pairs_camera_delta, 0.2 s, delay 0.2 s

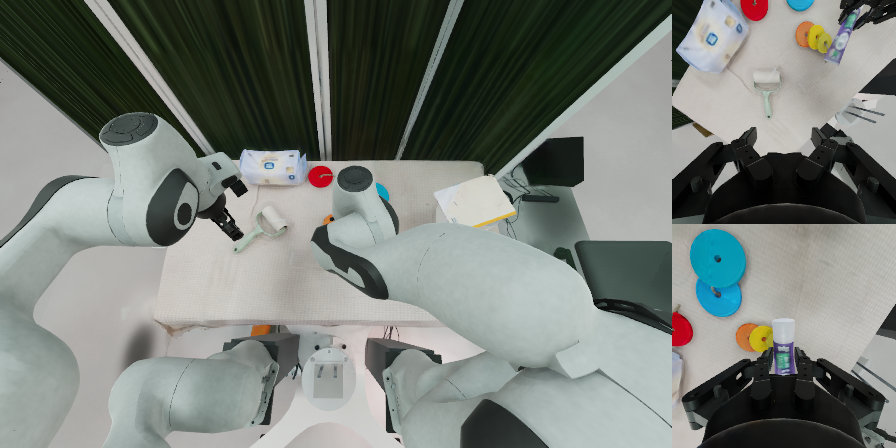R 33 34 797, -1 37 93, 37 86 -34, 34. L -264 -3 634, 1 37 93, 65 70 -28, 85. Camera 889, 0 -36 -93

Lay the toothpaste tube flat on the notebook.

R: position x=+109 y=-43 z=-34 rotation rx=-0.6 ry=+0.1 rz=+0.1 grip=-33 | L: position x=+0 y=+0 z=+0 grip=+1
